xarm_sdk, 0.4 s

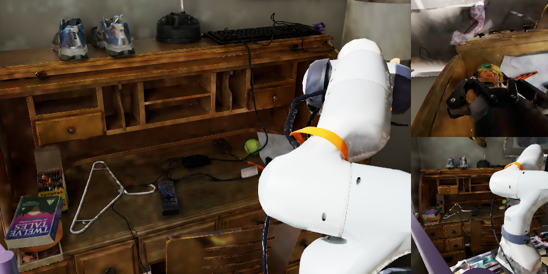R 473 -684 62, 18 -21 -96, 37 92 -13, 60. Camera -272 450 715, 73 -53 -43, -58 -81 0
arm.set_servo_cartesian([473.4, -684.0, 62.1, -172.4, 14.3, 159.7])
arm.set_gripper_position(603)

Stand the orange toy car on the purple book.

arm.set_servo_cartesian([434.1, -623.3, 115.0, -172.4, 14.6, 159.9])
arm.set_gripper_position(213)
